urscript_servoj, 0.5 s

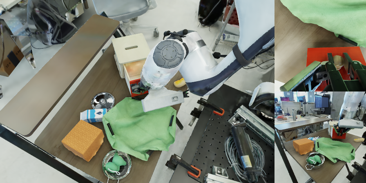R joints -24 29 20 -128 -75 159 103, 567 -21 77, 28 -22 -94, 64 77 1, 24. Camera 359 363 730, 30 -46 -84, -84 -54 0
servoj([-0.4252, 0.4975, 0.3535, -2.2376, -1.3100, 2.7738, 1.8001])
rq_move(187)

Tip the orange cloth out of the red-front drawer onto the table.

servoj([-0.3049, 0.4909, 0.2739, -2.2445, -1.7156, 2.7095, 2.2426])
rq_move(255)
